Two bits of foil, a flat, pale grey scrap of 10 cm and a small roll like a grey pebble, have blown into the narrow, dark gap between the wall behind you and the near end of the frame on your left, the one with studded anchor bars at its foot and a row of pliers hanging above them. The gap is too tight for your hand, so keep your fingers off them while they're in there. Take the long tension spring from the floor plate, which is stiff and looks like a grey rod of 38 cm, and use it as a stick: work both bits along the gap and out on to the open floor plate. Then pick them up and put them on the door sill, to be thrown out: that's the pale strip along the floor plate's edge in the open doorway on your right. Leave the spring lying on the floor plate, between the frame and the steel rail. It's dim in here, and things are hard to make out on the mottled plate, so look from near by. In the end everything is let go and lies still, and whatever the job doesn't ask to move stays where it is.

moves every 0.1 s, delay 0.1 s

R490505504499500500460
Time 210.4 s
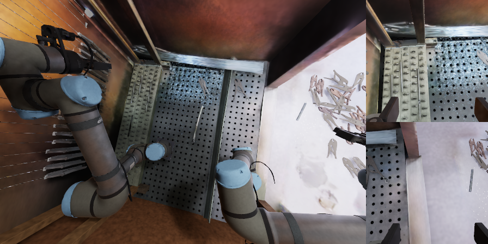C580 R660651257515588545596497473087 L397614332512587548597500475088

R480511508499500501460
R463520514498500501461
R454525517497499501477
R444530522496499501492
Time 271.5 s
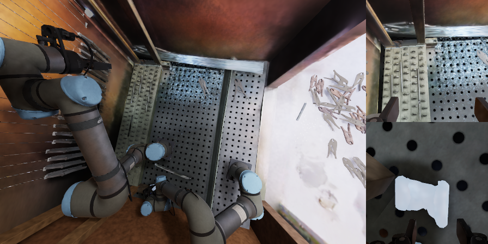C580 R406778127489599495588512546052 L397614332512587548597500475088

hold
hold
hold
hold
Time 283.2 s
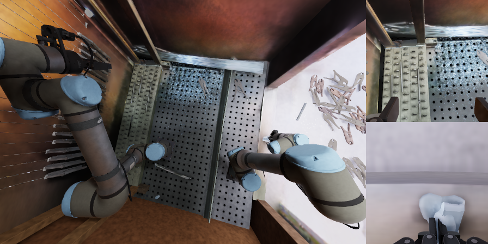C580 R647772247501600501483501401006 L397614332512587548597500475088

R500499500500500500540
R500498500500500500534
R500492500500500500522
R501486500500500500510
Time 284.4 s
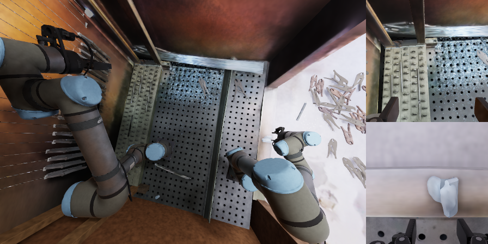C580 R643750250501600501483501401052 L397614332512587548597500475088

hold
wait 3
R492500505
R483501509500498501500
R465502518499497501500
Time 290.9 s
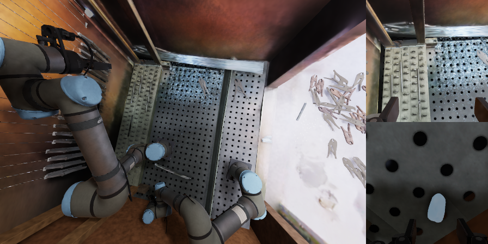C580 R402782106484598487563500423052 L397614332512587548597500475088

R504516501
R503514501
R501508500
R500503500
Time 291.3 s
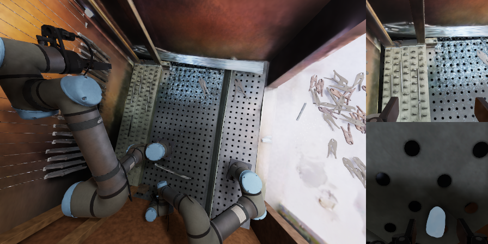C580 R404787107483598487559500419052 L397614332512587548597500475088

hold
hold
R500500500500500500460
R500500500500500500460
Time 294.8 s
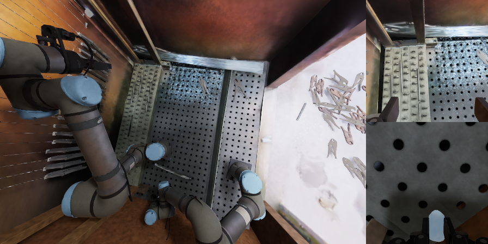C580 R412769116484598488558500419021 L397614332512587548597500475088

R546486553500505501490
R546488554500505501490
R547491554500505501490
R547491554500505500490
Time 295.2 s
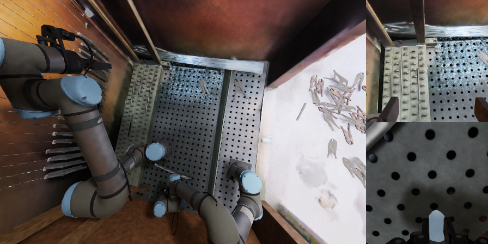C580 R426765131483598489554500416020 L397614332512587548597500475088

R548491554500506501490
R547491554500505501490
R547492554500505501490
R547492554500505500490
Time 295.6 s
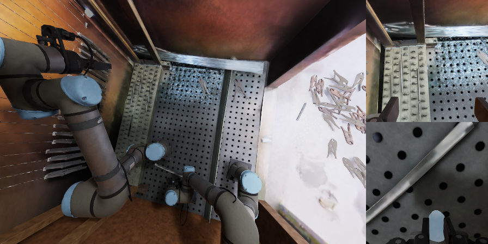C580 R444762151482598490548500412020 L397614332512587548597500475088

R548492554500506500490
R547491554500505501490
R546492554500505501490
R546492555500505501490
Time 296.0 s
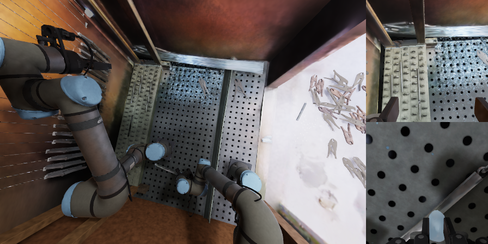C580 R463760173482598491541500409020 L397614332512587548597500475088

R546493556500506500490
R546494556500505500490
R545495556500505500490
R545495557500505501490
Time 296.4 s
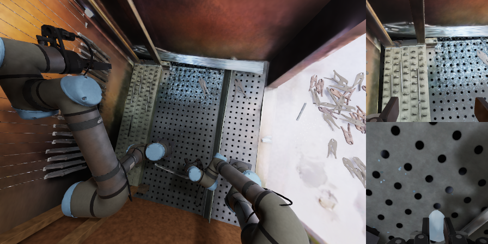C580 R480758193481598492535500406020 L397614332512587548597500475088

R544495558500505501490
R544495558500505501490
R542495558500505500490
R542496559500506500490
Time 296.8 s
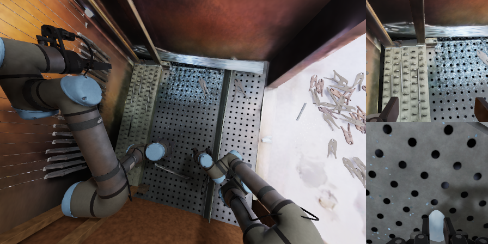C580 R496756213480598493529499404020 L397614332512587548597500475088

R542496560500506500490
R542496560501505500490
R542496560501505500490
R543497559501505500490
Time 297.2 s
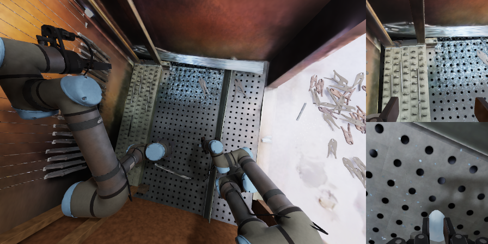C580 R511755234480598495523499403020 L397614332512587548597500475088

R548497556500506500490
R551497552500505501490
R556497546500506501490
R559498543500506500490
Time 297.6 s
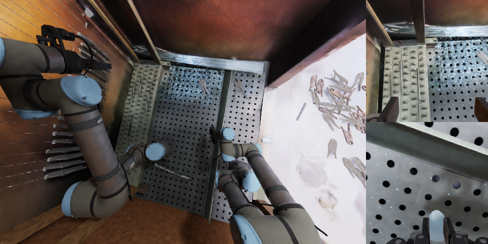C580 R525754252480598496517499401020 L397614332512587548597500475088

R563498537500506500490
R565499534500505500490
R568499526501505500490
R569499523501505500490
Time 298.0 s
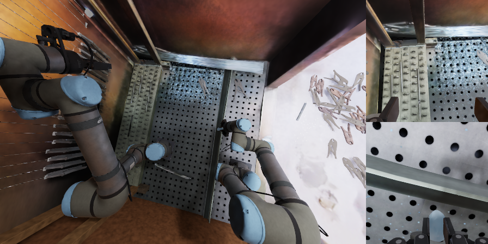C580 R550754267479598497509499400020 L397614332512587548597500475088

R571499518500505500490
R572499517500505500490
R573500514500506500490
R573501512500506500490
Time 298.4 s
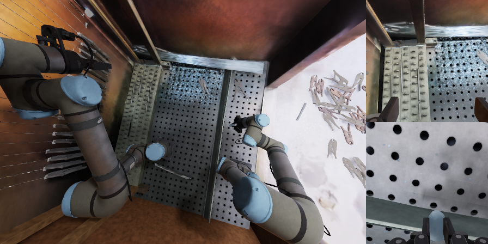C580 R575754273479598499503499400020 L397614332512587548597500475088

R573503509500506500490
R573503507500505499490
R573504504501505499490
R573505503500505500490
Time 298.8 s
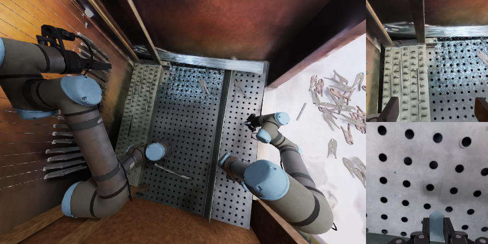C580 R601755277479598500496499400020 L397614332512587548597500475088

R573506500500505500490
R573507499500505500490
R573507497500505500490
R573507497500505500490
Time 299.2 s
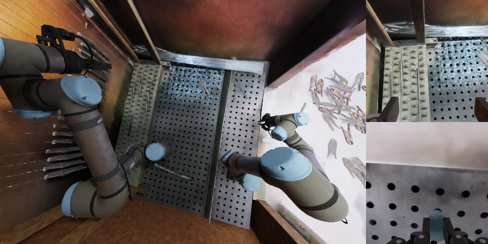C580 R627758277479598502489500401020 L397614332512587548597500475088

R564514497500505500490
R554521497500504500490
R530530499
R515533500
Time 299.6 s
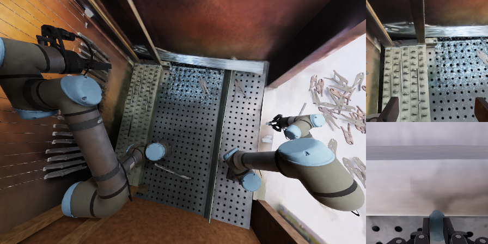C580 R648763276479598503484499401020 L397614332512587548597500475088

R502528500
R501520499
R501512500
R500512500
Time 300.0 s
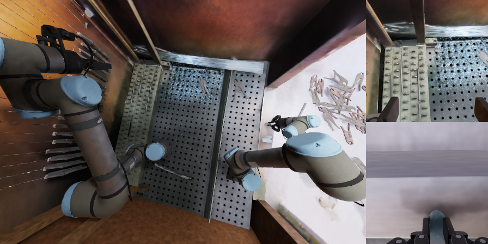C580 R650773276479598503483499401020 L397614332512587548597500475088

R500507500
R500503499
hold
hold
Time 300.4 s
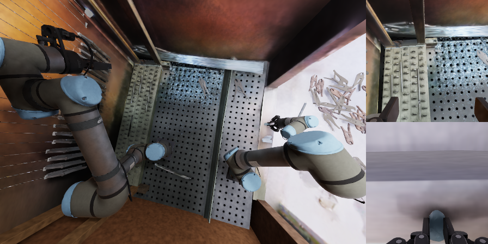C580 R650775276479598503483499401020 L397614332512587548597500475088

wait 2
R501499500501500499540
R501498500501500499540
R500488501500500500540
R500479501500500500540
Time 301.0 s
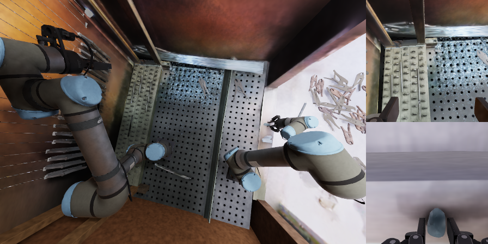C580 R650775276479598503484500401036 L397614332512587548597500475088

R501462501500500500540
R501452500500500499533
R500444500500500500521
R501444501500500500509
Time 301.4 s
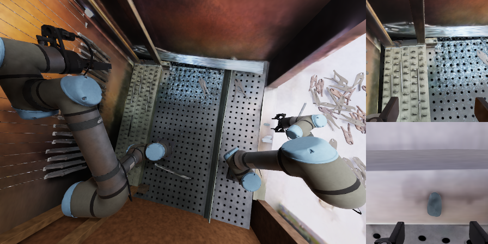C580 R650761276479598503484499401083 L397614332512587548597500475088

R500454501
R501464501
R500482501
R501492501
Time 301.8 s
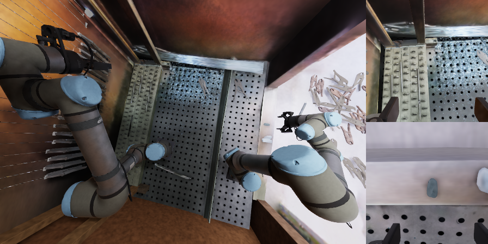C580 R650746276479598503483499401087 L397614332512587548597500475088

hold
hold
hold
hold
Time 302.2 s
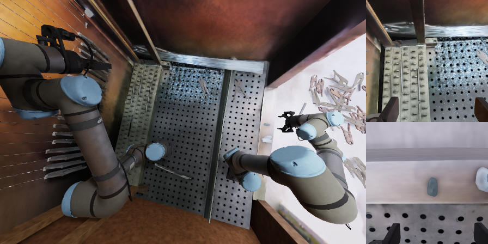C580 R650745276479598503483499401087 L397614332512587548597500475088

hold
hold
hold
hold
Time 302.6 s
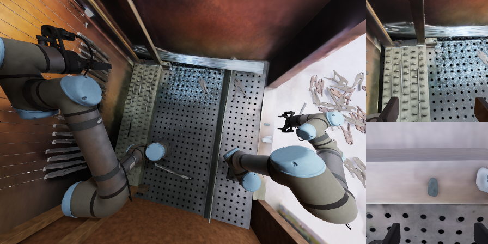C580 R650745276479598503483499401087 L397614332512587548597500475088

hold
hold
hold
hold
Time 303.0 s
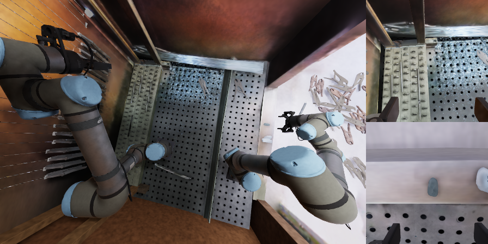C580 R650745276479598503483499401087 L397614332512587548597500475088

done
